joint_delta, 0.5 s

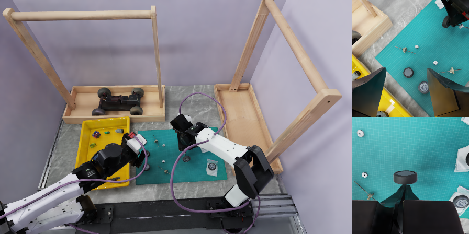R joints 37 90 63 -42 10 30, 265 -117 92, 39 9 -92, 11 -99 -5, 1. L joints -53 53 36 -5 -11 7, 225 73 200, 71 -61 -36, -70 -69 -19, 65. Camera -156 -49 972, 57 -3 -82, -5 -100 1

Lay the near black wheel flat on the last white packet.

R439601638351437627499 L375651429853396508501
